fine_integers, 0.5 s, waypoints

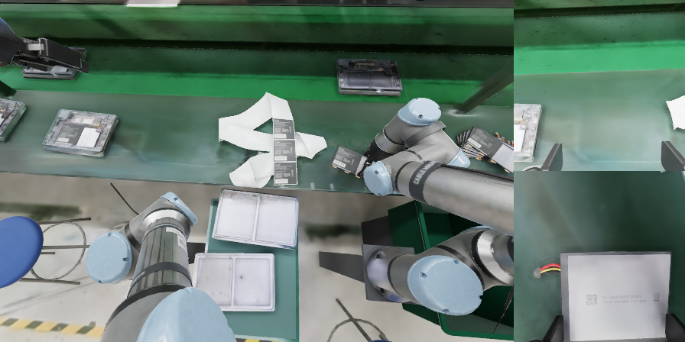R 361 -335 4, -7 2 -100, -92 38 7, 88. L 370 441 431, 48 0 -88, -2 -100 -1, 87. Camera 51 15 753, 33 6 -94, 7 -100 -4
36074,-33538,413,17210,-25738,-893,8760,37030,44090,43098,-30378,331,-7758,8733

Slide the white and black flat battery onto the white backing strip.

35447,-33181,413,16882,-25963,-898,8757,37031,44090,43100,-30377,330,-7759,8738
